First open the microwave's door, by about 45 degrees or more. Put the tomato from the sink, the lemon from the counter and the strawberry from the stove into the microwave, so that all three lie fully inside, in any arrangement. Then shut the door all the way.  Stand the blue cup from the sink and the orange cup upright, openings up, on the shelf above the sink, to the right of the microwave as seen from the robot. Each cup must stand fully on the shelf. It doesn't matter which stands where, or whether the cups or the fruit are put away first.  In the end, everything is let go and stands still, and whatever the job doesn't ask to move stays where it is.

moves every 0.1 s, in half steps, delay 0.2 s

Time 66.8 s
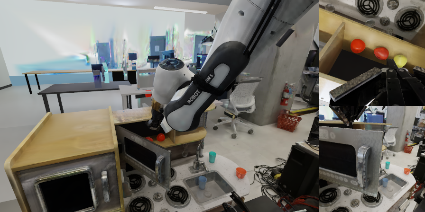C520 R499579396488587548423523440000e568470284

R479444372487490494500
R482460381485490495500
R495478410490492495500
R492494414486490497500
R489506412484490497500
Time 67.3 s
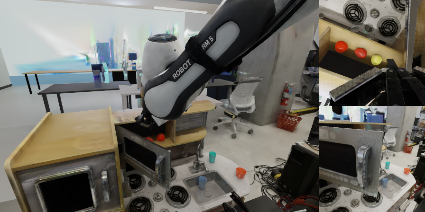C520 R491570376487591540427518435000e571468270

R482514404480488499500
R485532407479488501500
R493546411478488504500
R504538437484490502500
R516544456486492503500
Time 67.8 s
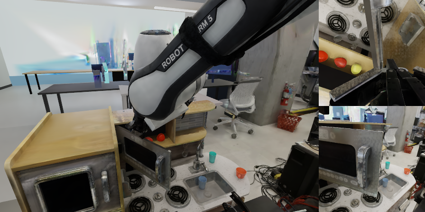C520 R486575361484595528430509429000e573468267

R519548470487492505500
R526550488489494506500
R529550504492496507500
R539538531496498506500
R547524547498500505500
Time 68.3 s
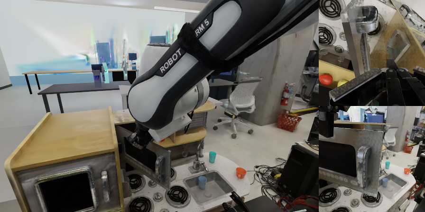C520 R490584358481596520431502427000e573468269

R551514564502504506500
R550508573505508507500
R540504562507508506500
R538504569507510506500
R537506578509514507500
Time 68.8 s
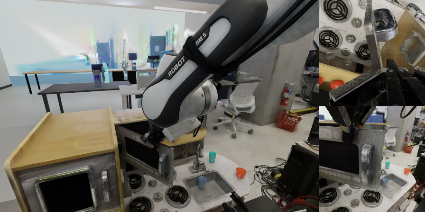C520 R498587368480596521428500431000e573468273

R531504572507512506500
R528504581508514505500
R525504591509516507500
R519502580508514505500
R515502588508516505500
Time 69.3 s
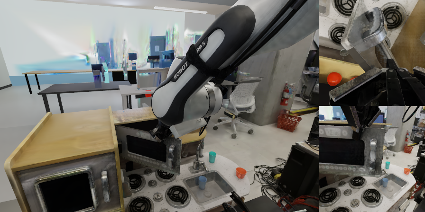C520 R504587380478594527422500438000e571469278

R512502596509518507500
R508500585508516505500
R502500593508518505500
R498498599508520505500
R497498584508516505500
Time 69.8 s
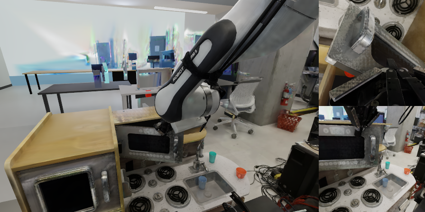C520 R507588393478591534416500445000e567470285

R493496586508516504500
R493496579508514504500
R492494567507512502500
R492494560507510502500
R492494554507510502500
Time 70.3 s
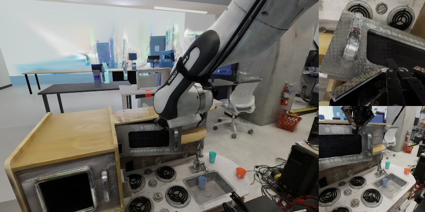C520 R506587407479589539411500454000e563473293

R492494548507508502500
R492494543505508502500
R490496538504506501500
R492496535504506501500
R491496529
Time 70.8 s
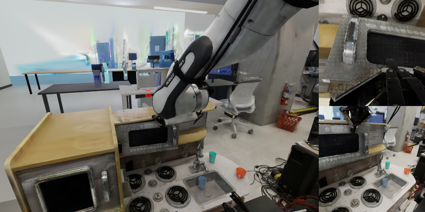C520 R505586413480588542409500458000e561475296

R493496526
R491496527
R492496524
R494498519
R497498514
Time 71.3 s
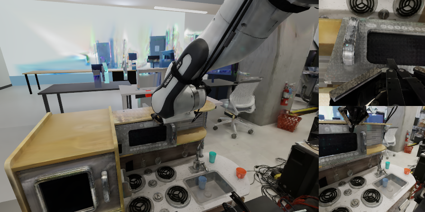C520 R504586416480588543409500459000e560476298

R498498511
R500498511
R500498511
R500498511
R500498511
R500498511
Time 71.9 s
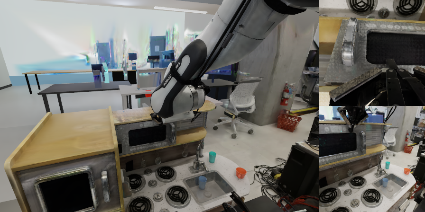C520 R503586417480588544409500459000e560476299

R513498484
R527498458501500502500
R532498448
R552498428498500505500
R569494415495500508500
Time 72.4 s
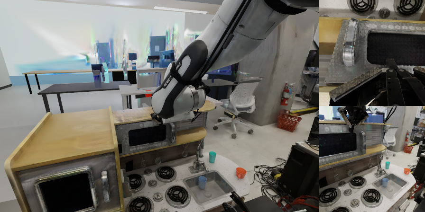C520 R505587415481588544408500460000e561475297

R578490410493500511500
R586490409493498511500
R590490408493498511500
R588494410493498511500
R590508420495498508500
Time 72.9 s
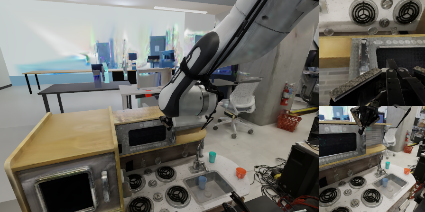C520 R517588406476588540407491463000e566472291

R589524429495496508500
R575526443496496506500
R570542459497496503540
R563552475498498501540
R562566484499498498540
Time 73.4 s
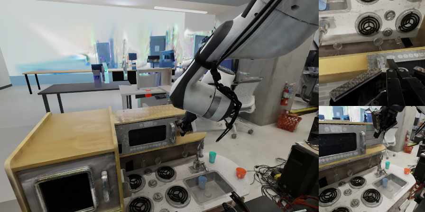C520 R530591400472588538407486465004e569470287

R547558489499498498540
R542564504501498496540
R541568519504500494535
R545578530506500493526
R540568528504500494516
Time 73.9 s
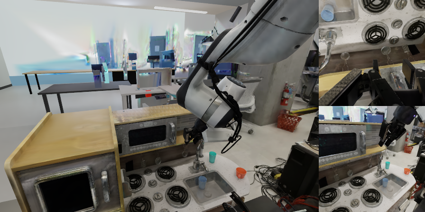C520 R539603399472588538407485466056e567473294

R538572533504500492507
R535576536505500492500
R535582538505502492500
R529568532505500492500
R531572533505500492500
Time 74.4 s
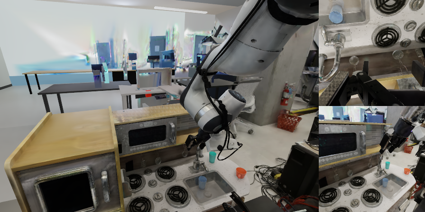C520 R546616405475588540406488467068e563479306

R534576534507500491500
R536582536508500493500
R532568529506500493500
R536572529508498493500
R537574531509496495500
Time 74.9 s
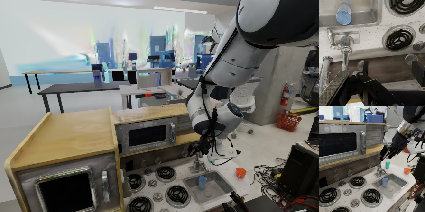C520 R550628411477588542406491468068e561487317

R540580532511496496500
R533566526509496497500
R532570522511494496500
R529574521516492496500
R534580522518492498500
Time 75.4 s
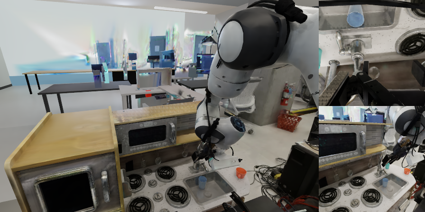C520 R557642417477585548406493466068e558498327

R531568514514492497500
R535572513516490498500
R535574513521488499500
R539580513523488500500
R534566507519490499500
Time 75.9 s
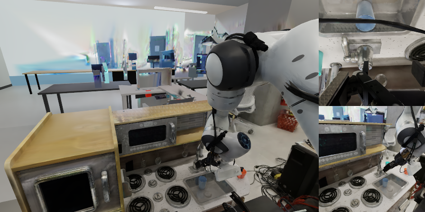C520 R563655421472579555409495460068e555508334

R528564507515492499500
R521556510513494500500
R517550513513496500500
R517544511512498498500e492548518
R517534506509500497500e487538511
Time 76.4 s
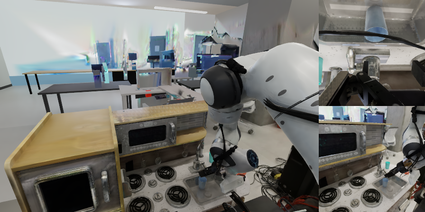C520 R566666423467573559411497454068e555518339

R514528503508500497500
R507524502505500496500
R504520501
R504520501e479524501
R506520500e477524500
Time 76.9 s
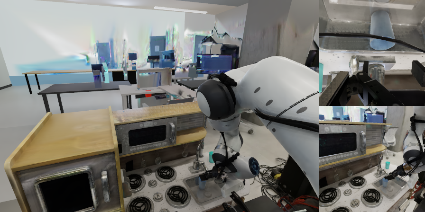C520 R567671425466572561411498454068e553524341

R506522500503500497500
R505520496
R505514496
R507506495
R509502495502506499500
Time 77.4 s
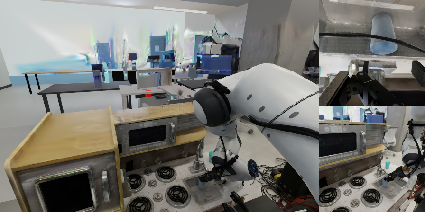C520 R567674425466572561413500451068e551528341

R507498495503506501500
R506498493502506499500
R505500492
R505500490
R503500490
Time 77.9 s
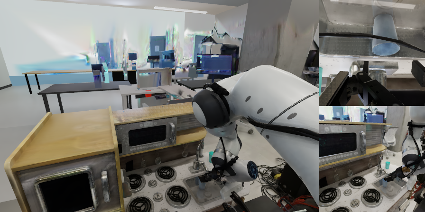C520 R568674426467571562411499454068e551529341

R503498490
R502496495
R501496497
R500494500
R498494501
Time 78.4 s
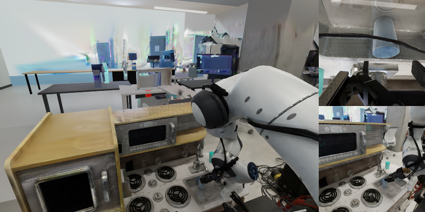C520 R568675425468571562411500454068e551529341

R498494501
R498494501
R498494501
R498494501
R497496499
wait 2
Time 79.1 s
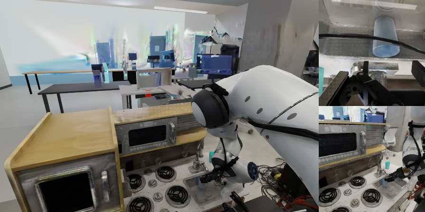C520 R568674425468571562411501454068e551528341

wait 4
R498520505
R495538510
R493552515
R495564521501498502500
R498568524
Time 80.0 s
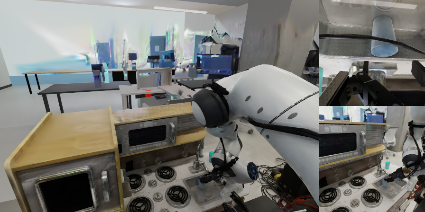C520 R567675425468571563411500454068e550529341

R501566525e496576512
R503560525e495570510
R503554525
R504542522
R505532519
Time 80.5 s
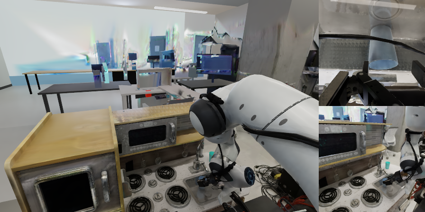C520 R566682426467571562412500453068e550536342

R506524517
R505520515
R507518512
R505514509
R503510503
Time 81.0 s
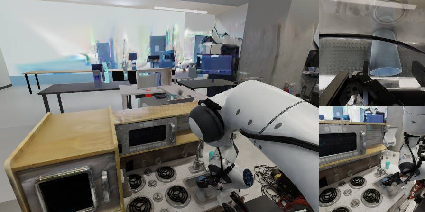C520 R566685428467571563412500453068e549540343

R501504502
R500498500500500500460
R499494498500500500460
R499494498500500500460
R499494498500500500460
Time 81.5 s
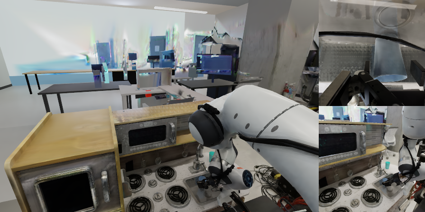C520 R566687429467571563412500453050e549542343

R499494496500500500460
R499494496500500500460
R498478494500500500460
R499462492497502499490
R502448482
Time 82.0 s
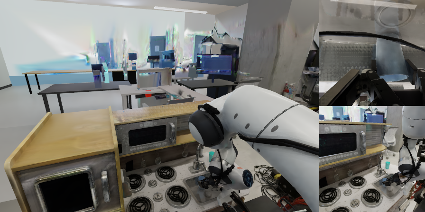C520 R566687429467570563412500453047e549540343

R504436471495506498490
R508436457490508497490
R507442444488510496490
R505436445488512496490
R502428448490512497490
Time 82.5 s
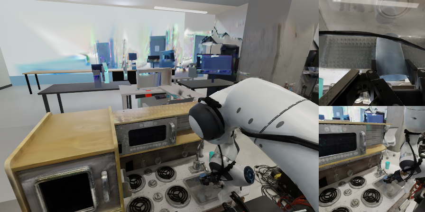C520 R568680427470571563410500457047e549534342

R497398463492512496490
R492370477495514498490
R486346492497512499490
R480330499498512501490
R480326499498510501490
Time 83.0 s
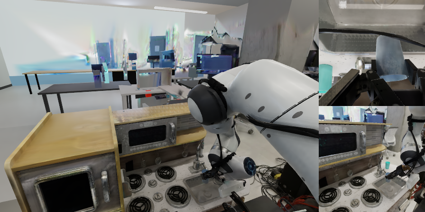C520 R568665425476573563407500464047e547520337

R482328498498508501490
R487330494500506500490
R490332491e527384416
R494334483503502501490e533388411
R494334479
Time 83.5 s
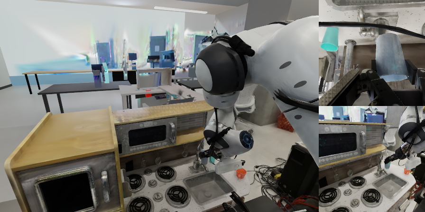C520 R566635430480572566405500470047e550501326

R494346483503498501490
R492356490
R488386509501494502490
R482416521501494502490
R475452541498494501490
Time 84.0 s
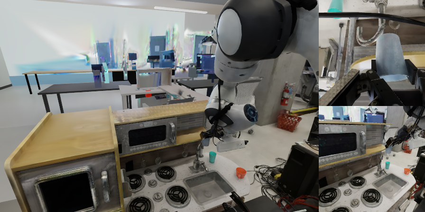C520 R566606433478570568405500470047e555487315

R470478558497494499490
R477494553497496497490
R483510557498498494490
R488522555498498494490
R490526555498498494490
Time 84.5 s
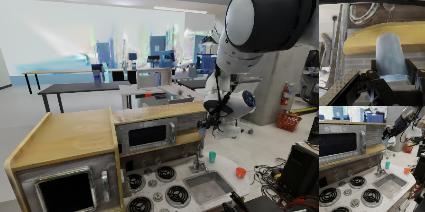C520 R561601441475569567406498466047e556487315

R491528550498498494490
R493528545
R492526537
R493522532
R493520528
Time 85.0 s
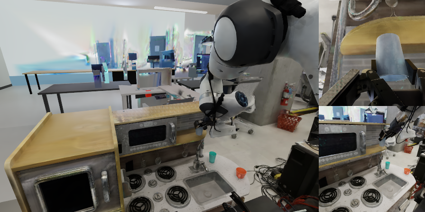C520 R559604447475570567406499466047e554491319

R494520525
R495522521
R494520519
R495514517
R495508515
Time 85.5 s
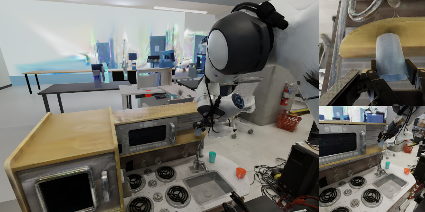C520 R559607449476571566406500466047e552494322

R496504512
R496502512
R495502510
R497504510
R498504505
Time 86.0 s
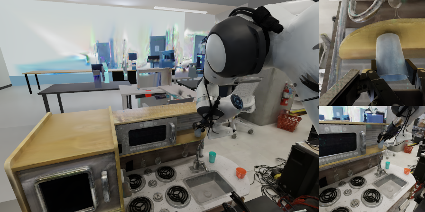C520 R558608450476571567406500466047e552495323

R499504503
hold
hold
hold
hold
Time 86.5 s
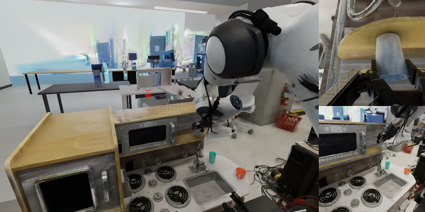C520 R558609451476571566406500466047e552496324

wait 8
R501498497500500500519
R501498497500500500519
R499498498500500500519
R499496498500500500512
R506486483
R514474469
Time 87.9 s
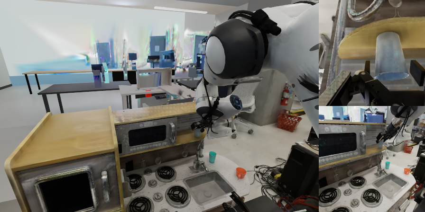C520 R558609451476571566406500466066e553495323

R523472453498498501500
R530472438496498501500
R542486427492496503500
R548502421491496503500
R558522426491494505500
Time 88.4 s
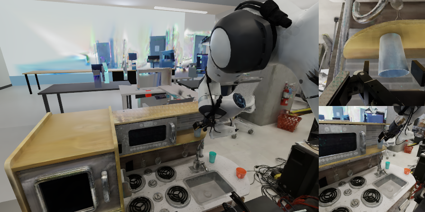C520 R564606446477572565406501466066e555492321

R563536434492494507500
R562542443494494507500
R567546456496496506514
R567548469495496504514
R571552478497498503510
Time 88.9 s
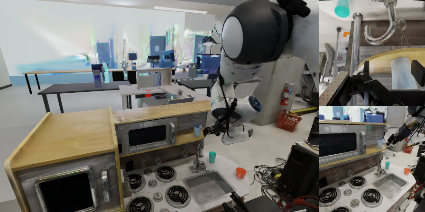C520 R576613436476575561406499465074e560490320

R555546488
R557552492
R561554497
R571560502499500503500
R562548507
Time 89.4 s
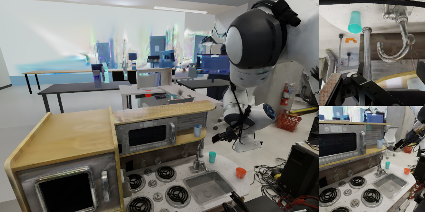C520 R588622432476577559407498464080e563493325

R566550512
R566554512
R572560512504502501500
R562550511
R564554513506502500500
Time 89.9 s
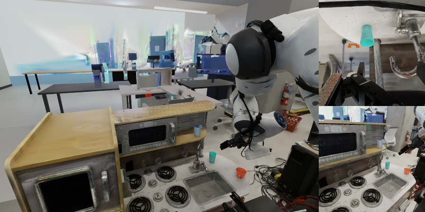C520 R600632431476578558406497465080e567499330

R566554512508502499500
R572560512509502501500
R564550511509502501500
R565556510509504501500
R566558512509504501500
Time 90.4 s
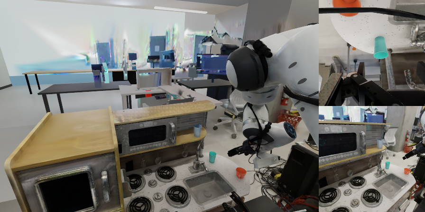C520 R611641430477577560406498466080e571507336

R566564512511504500500
R555554512508502499500
R548554514508502499500
R538550518508502499500
R531544521508502499500
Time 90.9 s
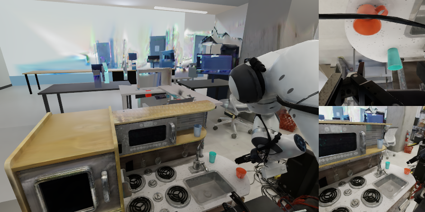C520 R621651429478576562405499468080e575514340

R526542518506500500500
R520530518507500502500
R515526518507500502500
R511522519507500502500
R509522518507500502500
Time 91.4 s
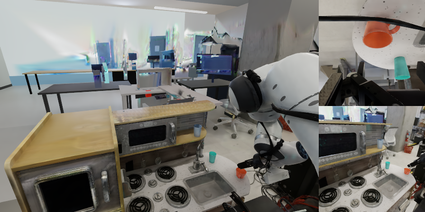C520 R624657429479575562405499469080e577521343

R507522519507500502500
R507522519507502502500
R508522516507502502500
R508518516507502502500
R507512514506500500500
